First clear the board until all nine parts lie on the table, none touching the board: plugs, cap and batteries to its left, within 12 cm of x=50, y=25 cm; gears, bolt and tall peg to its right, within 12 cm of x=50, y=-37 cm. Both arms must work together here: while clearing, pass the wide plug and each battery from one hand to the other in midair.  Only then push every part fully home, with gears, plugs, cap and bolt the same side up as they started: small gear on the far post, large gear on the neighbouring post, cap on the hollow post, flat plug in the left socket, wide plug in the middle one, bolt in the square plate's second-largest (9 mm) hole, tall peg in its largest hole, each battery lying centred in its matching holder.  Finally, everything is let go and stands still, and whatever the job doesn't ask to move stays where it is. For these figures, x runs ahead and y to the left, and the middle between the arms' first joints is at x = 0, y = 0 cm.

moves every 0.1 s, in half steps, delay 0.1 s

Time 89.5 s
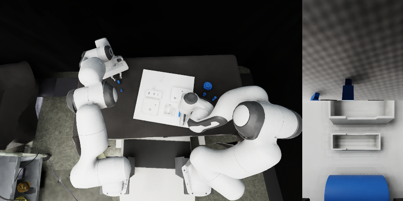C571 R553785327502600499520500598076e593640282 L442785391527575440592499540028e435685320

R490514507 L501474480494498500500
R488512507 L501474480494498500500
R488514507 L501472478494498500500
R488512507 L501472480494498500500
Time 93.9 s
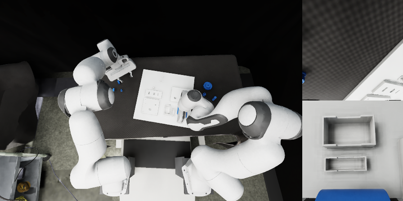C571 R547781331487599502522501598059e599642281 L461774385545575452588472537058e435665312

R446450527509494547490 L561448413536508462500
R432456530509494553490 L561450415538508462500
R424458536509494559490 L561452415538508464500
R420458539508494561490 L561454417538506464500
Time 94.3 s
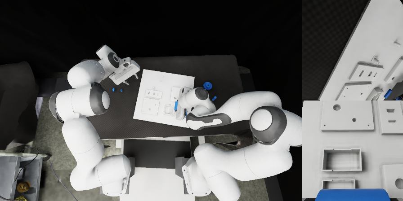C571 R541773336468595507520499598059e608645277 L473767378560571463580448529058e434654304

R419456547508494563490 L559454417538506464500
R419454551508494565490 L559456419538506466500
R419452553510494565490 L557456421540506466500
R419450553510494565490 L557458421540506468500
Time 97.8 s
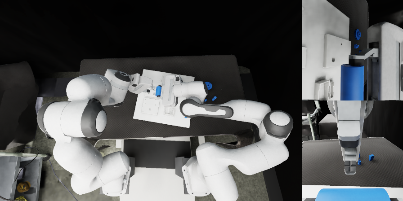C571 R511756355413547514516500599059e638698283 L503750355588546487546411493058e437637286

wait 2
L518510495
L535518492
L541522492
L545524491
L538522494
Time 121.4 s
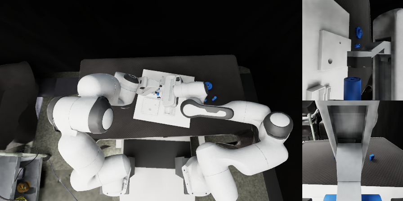C571 R511756354413547513515500599071e639700282 L513756354588547487546411493014e442640290

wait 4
R522488497
R542478494
R570472494496506498500 L490494499
R588472495492512496500 L480490501
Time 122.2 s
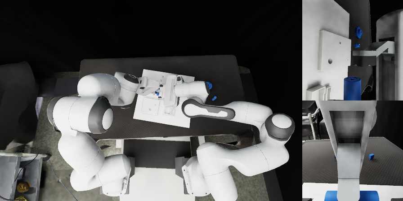C571 R514755354413548513515500599071e641700279 L513756354588547487546411493014e442640290

R570480494492512498500 L480488501
R566496500484520491500 L464482502500502502490
R562510506477528487500 L448476499500504504490
R563520514471536482500 L428486496503506516490
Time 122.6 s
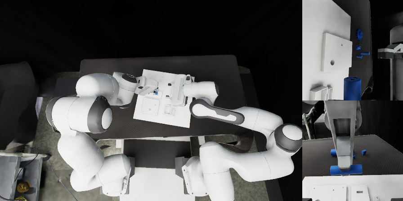C571 R526752355415549518522503597071e645698268 L510756355588546488546411494014e441640290

R569524520469542478500 L414496491502506528490
R573526520467542474500 L407514485504506538490
R573528518467542474500 L407526479503504546490
R557524513475534479500 L429522480504502540490
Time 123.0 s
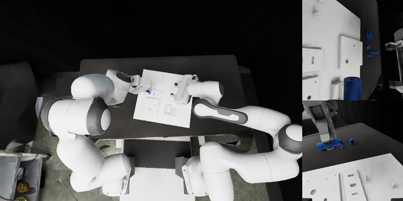C571 R534754357421556524537513592071e644688267 L500756356584554488553416490014e440638288

R557524513477536479480e443378519 L431526478503502544490
R557524515477538479480e435382522 L427530480503502548490
R547522515479532483493 L439524480502502542490
R551522519479534481510 L433526482504500542490
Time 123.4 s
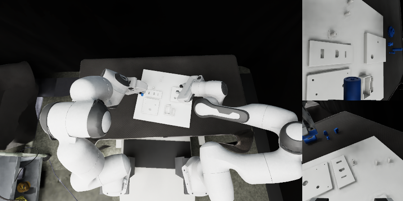C571 R544757359431567528554520582046e639673266 L487763355570571489570429487014e440636285

R555522523477536479500 L425528484505500546490
R547518521481532481500 L437524484504500540490
R551518525481534479500 L433524484506500542490
R556516531479536479500 L427528484505500544490
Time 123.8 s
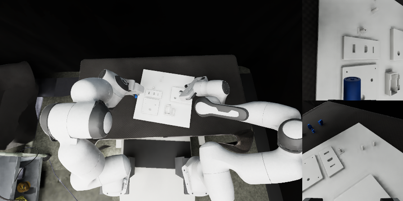C571 R551760360440575529565524572052e634664267 L477768354555583491581444485014e441636284

R548514531483532481500 L439522484506500538490
R554512533483534481500 L433524484506500540490
R558514533481536479500 L427526486505500544490
R550510531485532481500 L439520488506500538490
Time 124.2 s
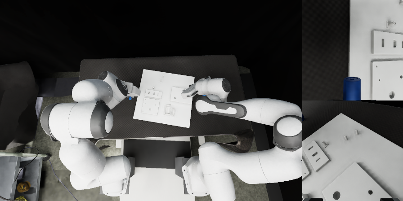C571 R559763362450582529576526559052e627656269 L466773353539592493590461483014e442636284

R558512533481536479500 L440528491506500540490
R562512536477538477500 L440536491508500543490
R572514536473544474500 L444550493507500545490
R578512541474544472500 L452564493508500543490
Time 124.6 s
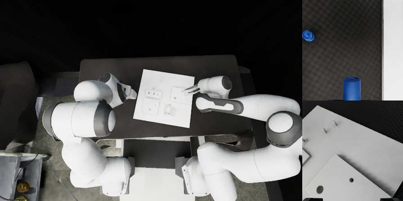C571 R567767364460588527586526544052e620651272 L455778352520598496596480481014e444637286

R578508541474546472500 L468570494506500532490
R578506543474546472500 L482574497505498524490
R576504542474546472500 L494558500505498514490
R576504542473546474500e419476541 L500544504503498510490
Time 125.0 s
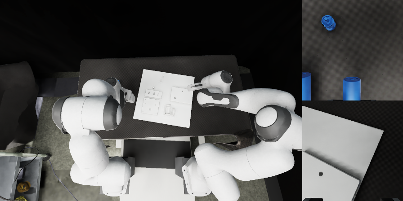C571 R578771367476595519595520522052e611646277 L450787350504600498598496480014e448641291

R574502542475546475500e427486542 L501528510504498506490
R572502542475546475500 L503520512
R548494539485534481500 L503512514
R544494537489530485500 L503510512
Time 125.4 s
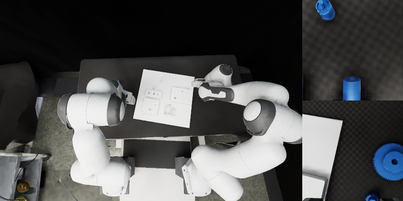C571 R590774369490599508599510500052e603645282 L449792350502600498598498480014e449644295

R540496534491526487500 L505510512
R542498533491524487500 L505510510
R536500534493520490500 L505510510
R524500533496516492500 L505508510
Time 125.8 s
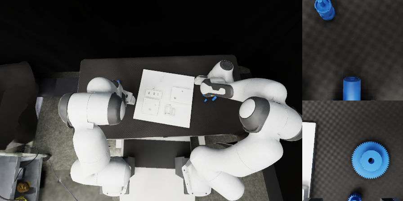C571 R596775370495600502599505489052e601645284 L449793350502600498598498480014e450645296

R518502535498512494500 L505506510
R514504533500510496500 L505506510
R514504533500508496500 L505506510
R516504533502506496500 L506506508
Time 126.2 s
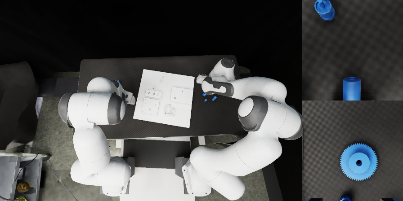C571 R600775371498600499599502484052e601646285 L449793350501600499598498481014e450645296

R516504533502506496500 L504506506
R512504533502506496500 L502506504
R506502530 L502506502
R502500530 L502506500
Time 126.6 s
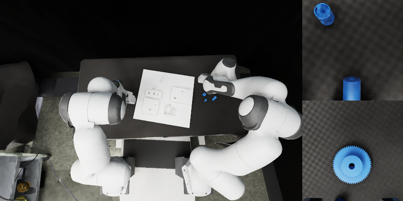C571 R603776372499600499598501482052e602647286 L450793351501600500598499481014e450645297

R498498528 L502506500
R498498528 L502506500
R498498528 L502506500
R498498528 L502506500
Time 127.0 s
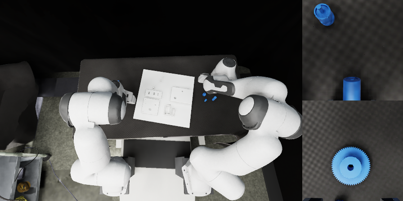C571 R603776373499600499598501482052e602648287 L450793351501600500598499481014e450645297

R497498524 L500506500
R497500516 L500506500
R500500508 L500506500
L500506500
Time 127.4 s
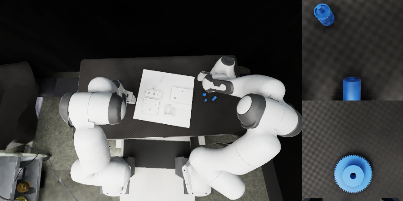C571 R602776376500600500598500480052e601648288 L450793351501600500598499481014e450645297

L500506500
L500506500
L500506500
L500506500
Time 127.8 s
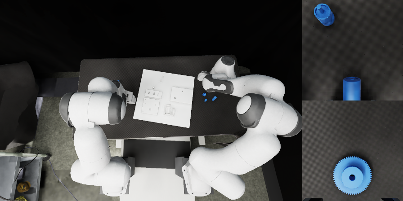C571 R603776376500600500598500480052e601649288 L450793351501600500598499481014e450645297

L500506500
L500506500
L500506500
L500506500
L500506500
L500506500
L500506500
L500506500
L500506500
L500506500
L500506500
L500500500
L500494500
L500494500
L500494500
L500494500498502500517
L500494498498502500517
L500494498498500500516
L498494496
L498494496
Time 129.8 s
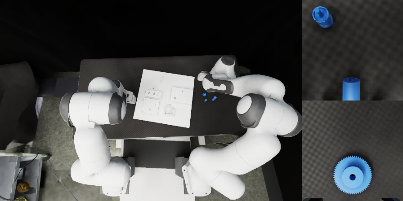C571 R603776376500600500598500480052e602649288 L450793351500600500598500481030e450646297

L498494496
L500494498
L500494498
L502494498
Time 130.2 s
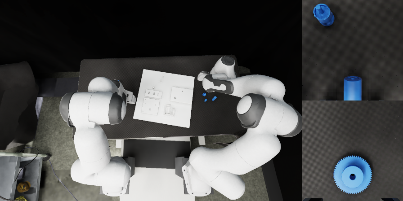C571 R603776376500600500598500480052e602648288 L450793351500600499598500481028e450645297

L500494498
L500474498
L500456498
L498442500
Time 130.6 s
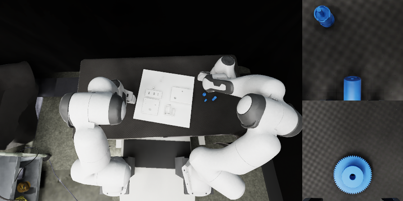C571 R603776376500600500598500480052e602648288 L450793351500600499598499481028e450645296

L498434500
L492440500
L486448501
L480462507
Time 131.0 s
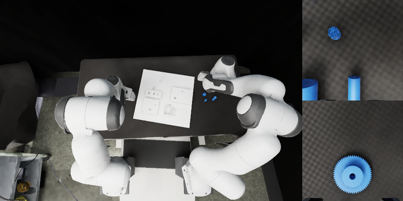C571 R603776376500600500598500480052e601648288 L449784354501600499598499481028e450640290

L473474514
R502526504 L462484532500502500500
R504546508 L453490549
R503550510 L457494546
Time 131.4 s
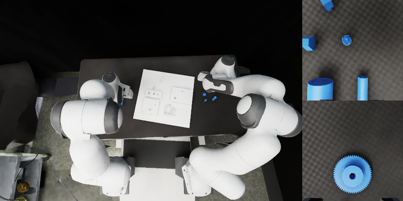C571 R603776376500600500598500481052e602649288 L446779356501600499598499482028e448638287

R503558516 L455500547500506500500
R501558522 L459506544500508500500
R500554528 L463512542500508500500
R500550530 L468514540500508500500
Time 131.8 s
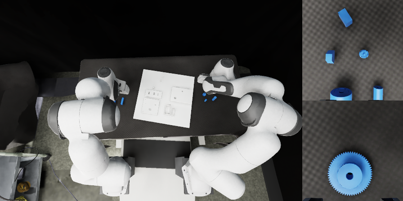C571 R603781374500600498598500482052e603651290 L440776362501600500599499483028e446638288

R500544530 L472516534498506500500
R500536528 L478516527498506500500
R500534528 L481516523498506500500
R500532526502506498500 L481516521500508500500
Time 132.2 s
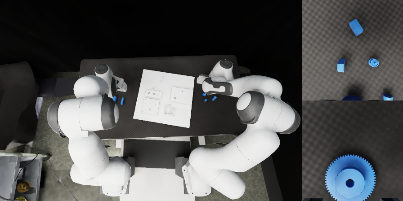C571 R603785375499600498598500483052e604653292 L437776366501600499599499483028e445639290

R500532526502506498500 L481516521500508500500
R500532526 L479516521500508500500
R501532524 L479516521500506500500
R501530524504504500500 L483516517500506500500
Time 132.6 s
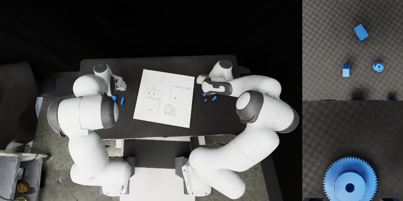C571 R603786376500600498598500483052e604655293 L435775369500600500598499482028e445640291

R501526522504504500500 L487516513498506500500
R501524522504504498500 L491516510498506500500
R503522522504504498500 L494516508498506500500
R503520522504506498500 L494516508500506500500
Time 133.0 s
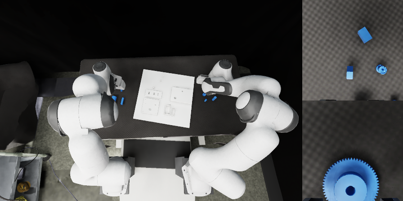C571 R603787376500600499598500483052e605656294 L434775370500600499598499482028e444641291

R499520518 L494516506500506500500
R499516514 L494516506
R500508508 L496512506
L498506504
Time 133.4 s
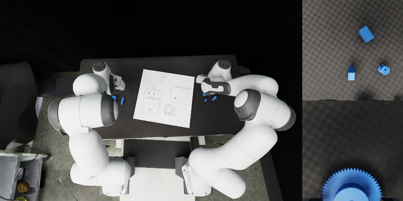C571 R603790378500600500598500481052e604658296 L434776370500600499598499481028e444641292

R502496500 L502502504
R502494498 L504498502
R500496496 L504498502
R500496496 L504498500
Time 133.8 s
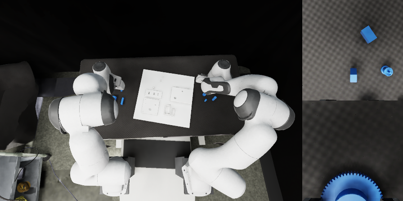C571 R604791379500600500598500480052e605658296 L433778371500600499598499480028e444642293

R500496496
R500496496
R500496496
R500496496 L500498496
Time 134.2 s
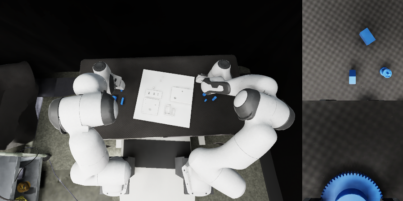C571 R604791379500600500598500480052e605658296 L433778371500600499598499479028e444642293

R500496496 L500498496
R500496496 L500498496
R500496496 L500498496
R500496496 L500498496
R498496496 L500498496
R498496494 L500498496
R498498494
R498498496
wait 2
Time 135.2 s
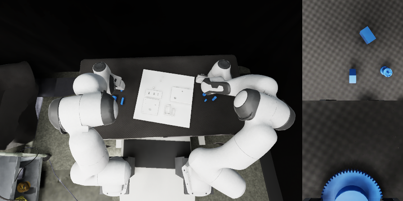C571 R603790379500600500598500480052e604658296 L433778371500600499598500480028e444642293

hold
hold
hold
hold
hold
